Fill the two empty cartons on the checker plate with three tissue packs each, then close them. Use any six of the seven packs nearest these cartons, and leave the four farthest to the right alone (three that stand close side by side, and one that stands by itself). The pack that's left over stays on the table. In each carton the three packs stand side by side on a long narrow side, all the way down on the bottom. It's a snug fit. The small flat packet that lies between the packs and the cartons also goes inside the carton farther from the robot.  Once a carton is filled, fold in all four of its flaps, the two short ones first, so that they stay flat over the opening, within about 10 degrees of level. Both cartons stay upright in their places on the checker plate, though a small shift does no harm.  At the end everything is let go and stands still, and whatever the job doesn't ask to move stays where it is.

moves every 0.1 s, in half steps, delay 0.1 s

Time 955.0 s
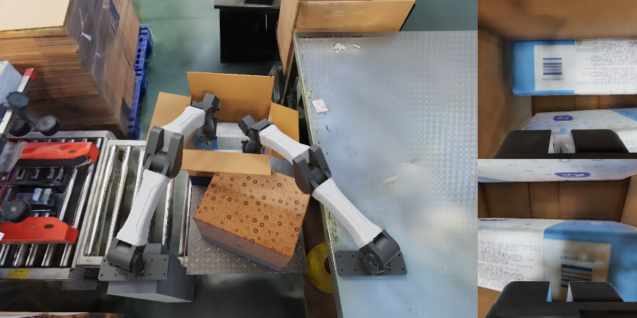C562 R506768378474597496597525493000 L470760406502597525600500493000

R501506504 L496504495
R501506504 L498502497
R501504504 L498502497
R501506504
R501506504
R501504504
R501504504
R502506506 L499508528513500500500
R502506506 L499514558526500498500
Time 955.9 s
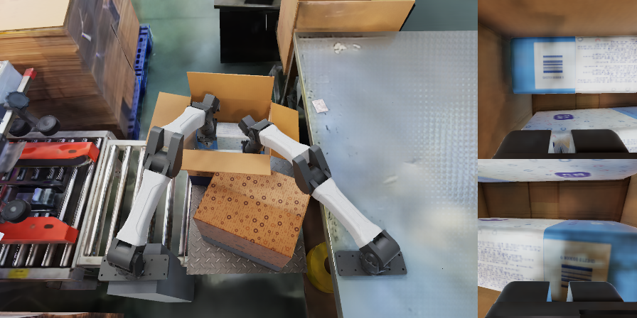C562 R506768378474597496597525493000 L470760405502597525600500493000

R502506506 L500516570532500499500
R502506503 L502536566527500499500
R502506503 L503558553520500500500
R502506503 L499560536511502502500
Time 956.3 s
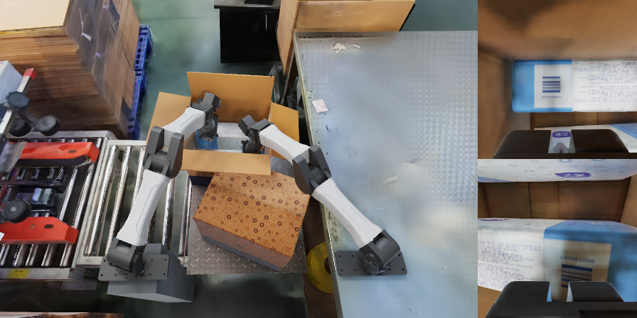C562 R506768378474597496596525493000 L472760413504593537600499494000

R501506504 L496580515
R502506506 L493588498
R502504506 L495576496
R502506506 L495558496
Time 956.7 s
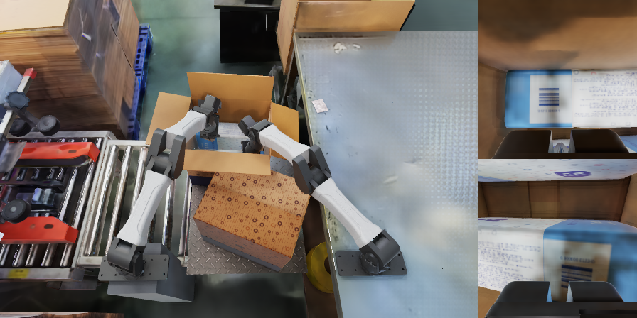C562 R506768378474597496597525493000 L472766416504592540600498494000

R499508506 L497538500503500500500
R502508509506502498500 L495534494501502502500
R501508512507502500500 L493538480495502504500
R501510514507502500500 L490530477492502503500
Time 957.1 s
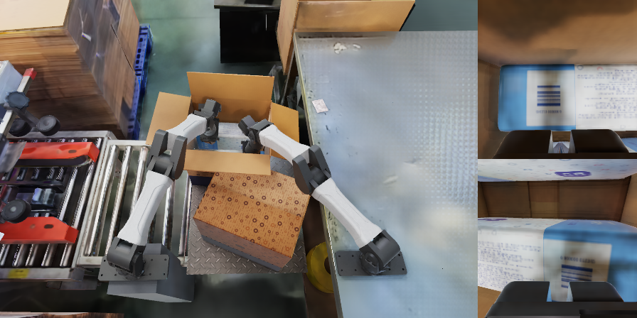C562 R506768377474597496597525493000 L472771414504592539600499494000

R501508522510502500500 L494520485495502504500
R502506526510504500500 L492520483492502503500
R502506529512504499500 L494518482492502503500
R502506529513504500500 L491518479492502503500
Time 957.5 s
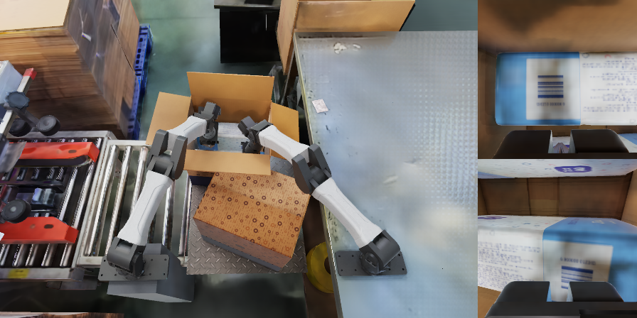C562 R506769377475597495597525493000 L471773412503593537600499494000

R503506530513504500500 L492520476491502504500
R502508529513504500500 L491518479492502503500
R503506530513504500500 L494510489494502502500
R503506530513504500500 L494510489
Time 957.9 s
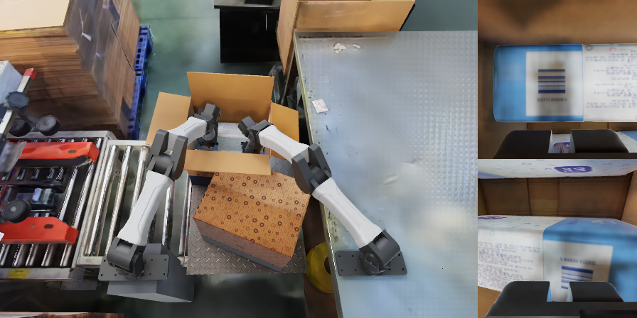C562 R506769377474597495597525493000 L471774411502593535600500494000

R503508530513504500500 L496508491
R503508530512504499500 L496508491
R503506530512504499500 L496508491
R503506530513504500500 L497506492
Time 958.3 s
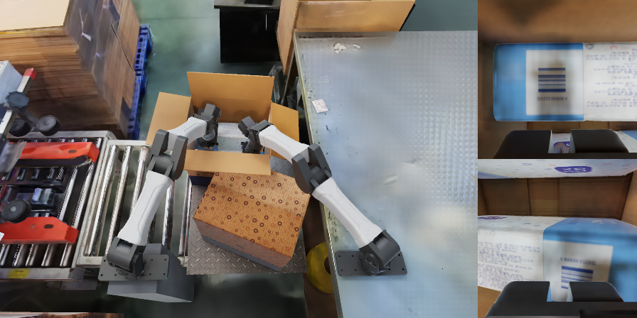C562 R506768377475597496597525494000 L470774410502594535600500494000

R502508526510504500500 L498506494
R502508526510504500500 L498506494
R502508526510504500500 L499508496
R502508526510504500500 L499508496
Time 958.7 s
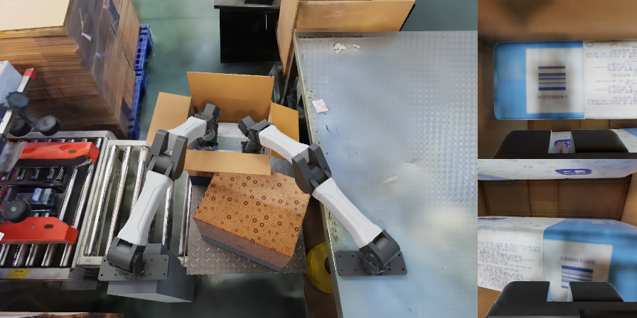C562 R506769377475597496597525494000 L470774410502594534600501493000

R502508526510504500500 L499508496
R502508526510504500500 L500508497
R502508526510504500500 L500508497
R502508526510504500500 L500508497
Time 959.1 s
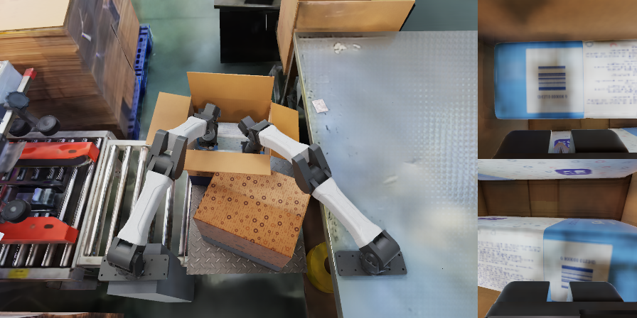C562 R506769377475597496597525494000 L470773410502594534600501493000

R502508526510504500500 L499510496
R502508526510504500500 L499512496
R502508526510504500500 L498510497
R502508526510504500500 L499508498
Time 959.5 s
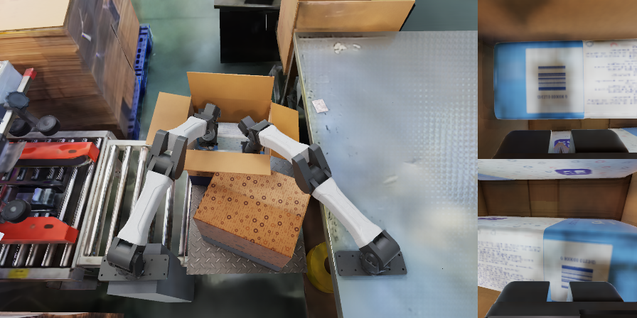C562 R506769377475597496597525494000 L470774410502594534600501493000

R502508526510504500500 L499506498
R502508526510504500500 L500506497
R502508526510504500500 L499506498
R502508526510504500500 L499504498
R503508540516504501500 L496508475490500503500
R504506552520506500500 L495510451480502503500
R505506566526508501500 L490516430471502505500
R507504582531510501500 L487524410462502506500
R508504590534510502500 L487520400458500507500
R508502597537512502500 L485518391452500506500
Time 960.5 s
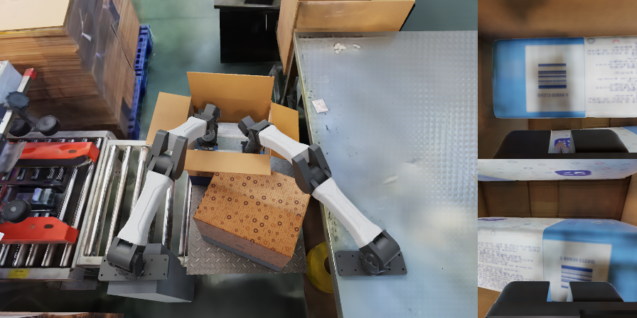C562 R506769378475597497597525494000 L470774409501595533600501493000

R508502600538512501500 L487514390450500507500
R507500602538512501500 L488510391452500506500
R506498601538514501500 L491510396454502505500
R505492599538514504500 L495508401457502503500
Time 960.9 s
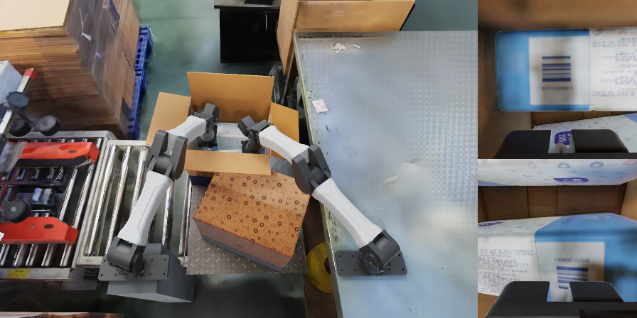C562 R507770379477597500597523494000 L468774407499596528600503493000

R505488596536512505500 L501506419464502502500
R504484592534512505500 L503506428468502501500
R503484590532512506500 L503504428468502501500
R502484586532512506500 L503504428470502500500
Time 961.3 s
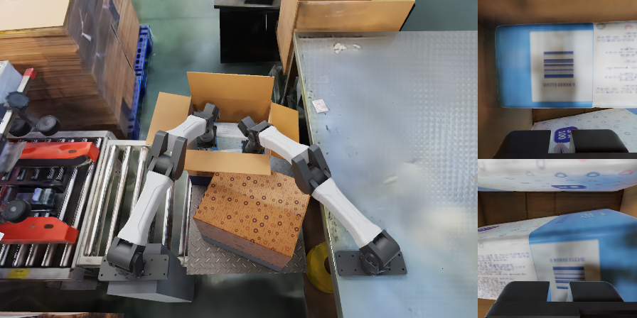C562 R507771381477597502597523494000 L468774406499596526600503493000

R502486562522508506500 L504500442476500501500
R500488543514506505500 L503496455480500500500
R500488530508504504500 L505494464483500498500
R499488526508504504500 L505492466486500498500
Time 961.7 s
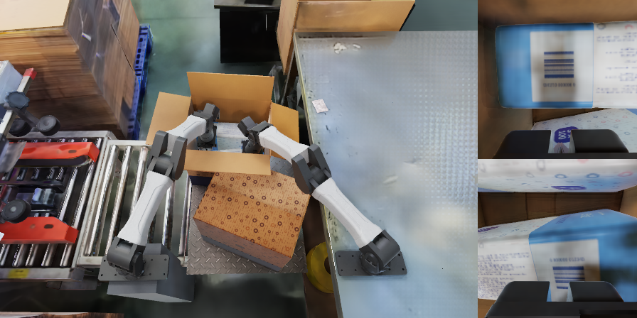C562 R507771381477597503597523494000 L468774406499597526600503493000

R499488518505504504500 L507490477488500497500
R498490511502504503500 L508486484490500497500
R498490507501502504500 L510484490492500496500
R498490504498502504500 L510484493495500496500
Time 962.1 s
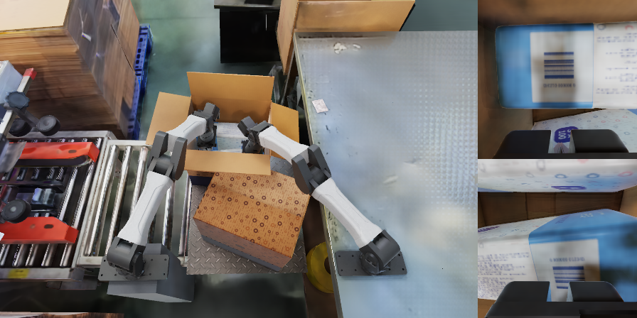C562 R507771381477597503597523494000 L468773406499597526600503493000

R499490498 L510484497
R498488494495502504500 L512484503498498494500
R497490490492500503500 L513484508501498494500
R498490487492500503500 L512482509502498493500
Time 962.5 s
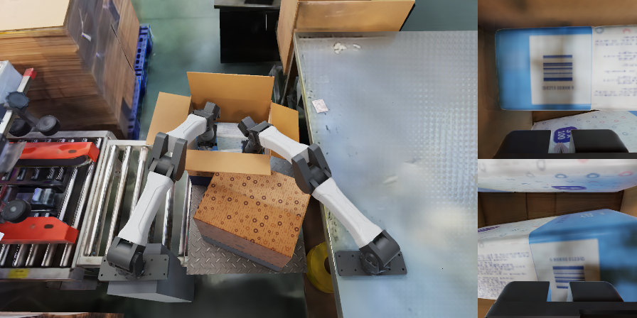C562 R507771381477597503597523494000 L468773407499597525600503493000

R496488488492500503500 L510482507
R498490487492500503500 L510482507
R497490490492500503500 L510484507
R497490490492500503500 L510484507
R497488490492502503500 L510484507
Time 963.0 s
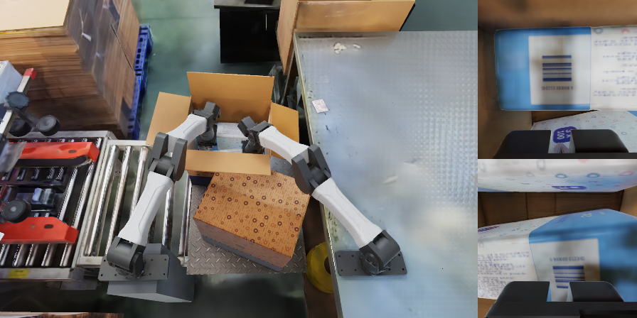C562 R507771381477597502597523494000 L469773407499597525600502493000

R499490488494502502500 L510484507
R498490491494502502500 L510484507
R498492491 L508484507
R499490496 L508484507
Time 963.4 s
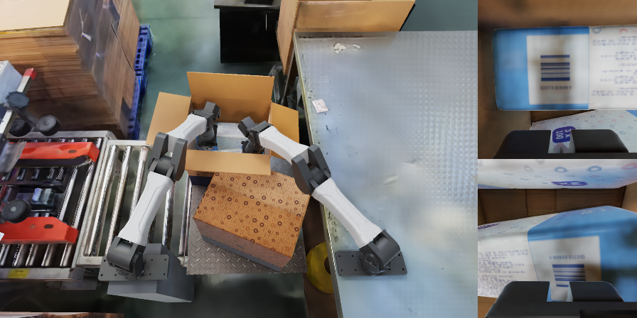C562 R507771380477597501597523494000 L469773407500597525600502493000

R500490497 L506484508
R500490497 L506484508
R500490500 L505484506
R500488500 L503486508
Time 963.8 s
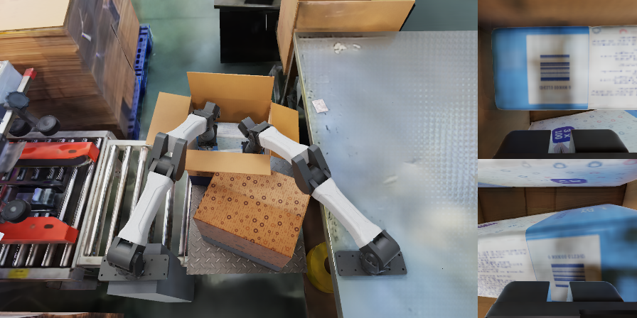C562 R507771379476597500597524494000 L469773407501597525600501494000

R498488501 L503486508
R498488501 L503486508
R498486504 L503486508
R498488504 L500486507
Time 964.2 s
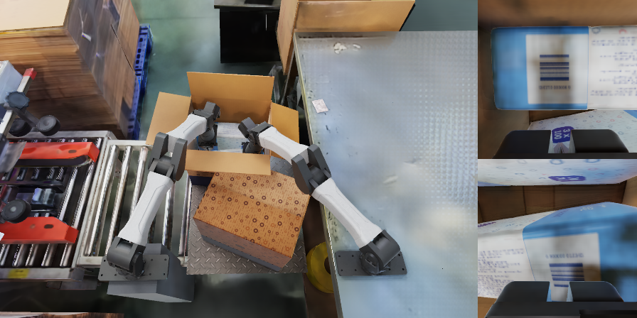C562 R507772379477597499597523493000 L469773407501597525600500494000

R499488506 L500488507
R498488504 L499492506
R498488504
R498488504 L497504500
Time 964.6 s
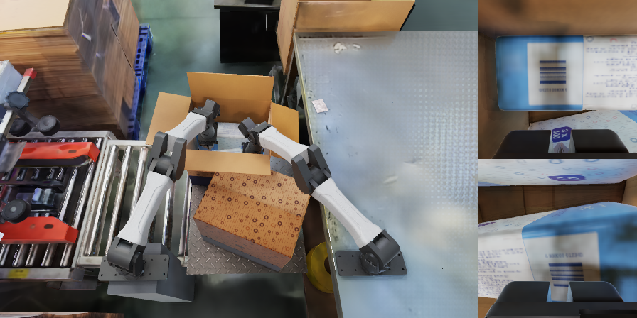C562 R507772379477597499597523493000 L470771408502597526600499494000

R499488506 L498506497
R496488505 L498506497
R496488505 L496506498
R496488505 L496506498
R496490505 L496506498
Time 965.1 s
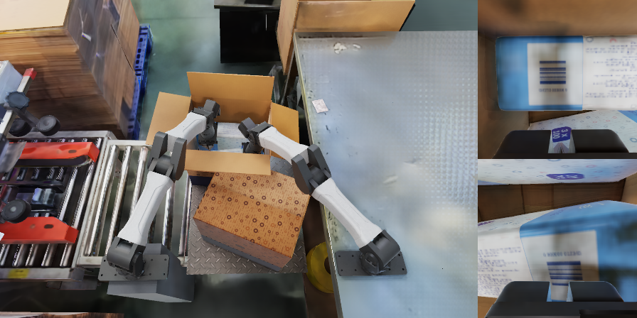C562 R507772378477597498597523493000 L470771408502597526600499494000

R496490505 L498506497
R498494504 L498506497
L497504500
R503510498
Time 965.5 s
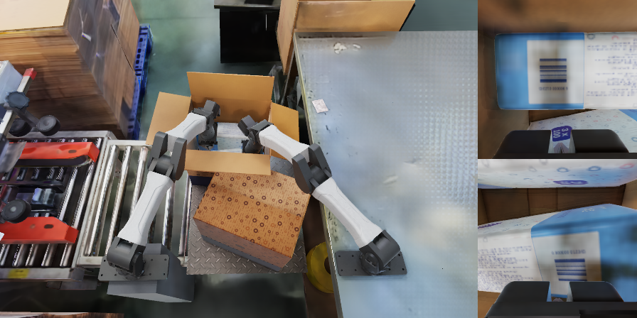C562 R506769380476597500597524493000 L470771407502597525600500494000

R504512495
R503510498
R502508499
R498504504
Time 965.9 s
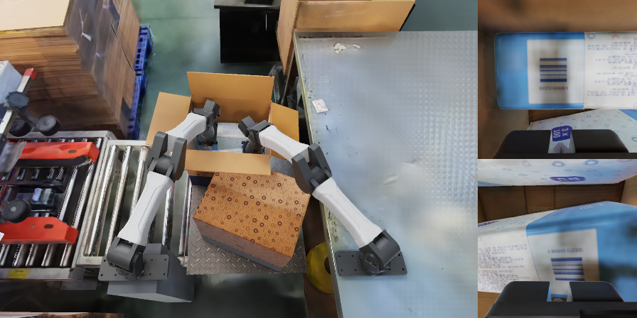C562 R507770379477597499597523493000 L470771407502597525600500494000

R498504504
R498504504
R498504504
R498504504
R496502511506500501500 L503480498
R493502518510500500500 L504460492498500501500
R494504519510502500500 L502438473493500500500
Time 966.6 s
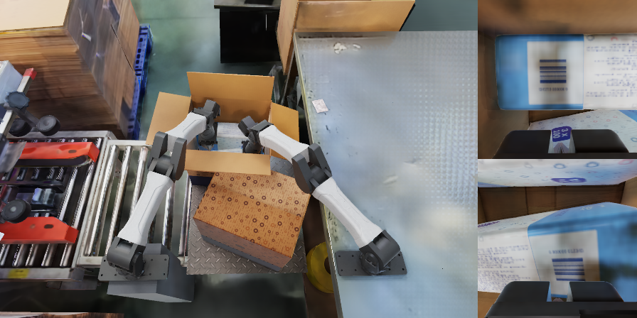C562 R507770379476597500597524493000 L470771408502597526600500494000

R494502519510502500500 L501418459488500501500
R495500526513504498500 L500418430477500503500
R497500535518504497500 L498432411470500503500
R497498535518504497500 L498462414468500504500
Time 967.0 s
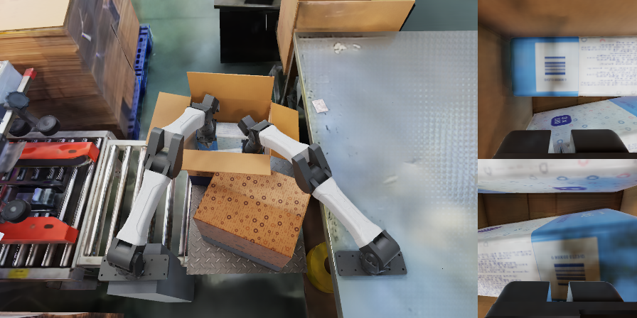C562 R506770381477597503597523493000 L470761405502597524600500494000

R499502546524506492500 L492488393465500507500
R501502557532508489500 L486500382464498509500
R502502556532508489500 L487498394472498509500
R503508548529508488500 L494494412471498505500
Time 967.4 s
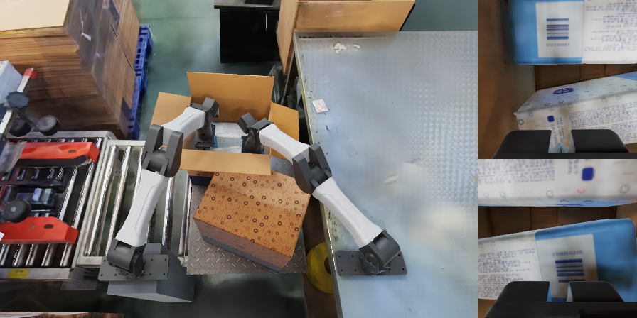C562 R506769386479597511597522493000 L467759393497599511600503493000

R507510545528508487500 L499494426468498501500
R507512532520506490500 L501510452477498500500
R509514518511504492500 L501530472487498500500
R510516510507502492500 L502548483492498499500
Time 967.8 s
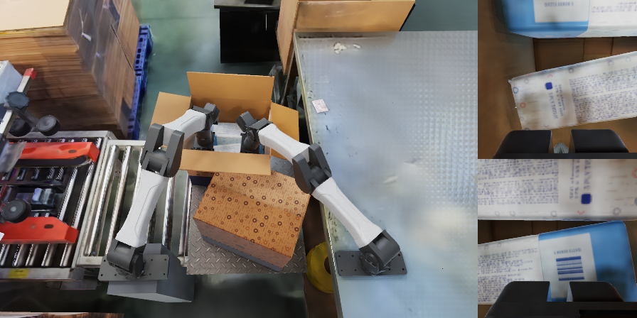C562 R506768390481596519598520493000 L467759386496600502600504493000

R510516510507502492500 L502564483492498499500
R509516508507502492500 L502574483492498499500
R509516508507502492500 L502574483493498500500
R511514504504502495500 L501562484494498499500
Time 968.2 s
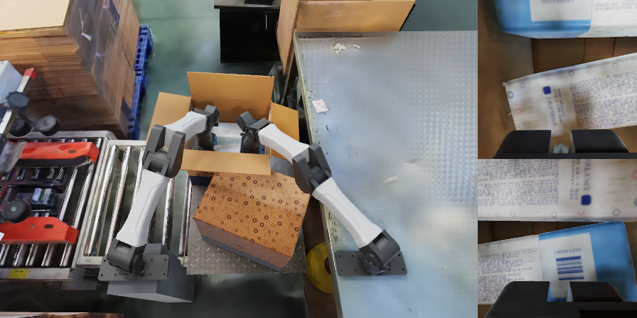C562 R506768390481596520598520493000 L467765386495600501600505493000

R511510502501500494500 L502548489
R509500476489498498500 L502536489
R507488452477496500500 L501532484494498499500
R510470470486496495500 L500532483493498500500
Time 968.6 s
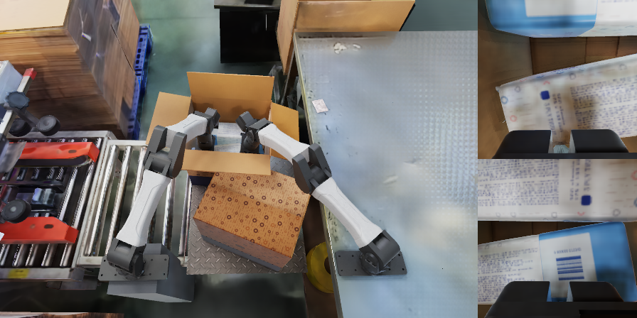C562 R506768390481596520598520493000 L467767386496600502600504493000

R513454488495498494500 L500532483493498500500
R509442506504500492500 L500532483493498500500
R505436514508500494500 L500532483493498500500
R506440521512500493500 L500532483493498500500
